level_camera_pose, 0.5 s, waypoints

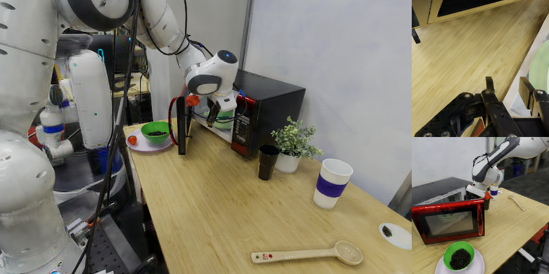R 33 438 883, -12 89 44, 36 -38 85, 36. Camera 596, 1 50 86, 100 -1 0
R508609471488589544536462585036

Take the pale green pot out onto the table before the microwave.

R511611478492588547544460581036
